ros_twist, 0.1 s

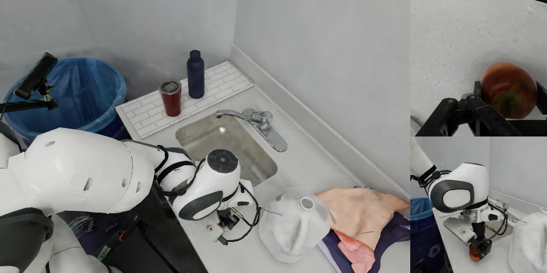R 377 -120 28, 0 0 -100, 1 100 0, 62. Camera 119 -313 874, 44 42 -79, 69 -72 0

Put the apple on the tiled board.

twist: {linear: {x: 0.010, y: 0.028, z: 0.151}, angular: {x: 0.00, y: 0.00, z: 0.00}}
gripper: {position: 0.023}
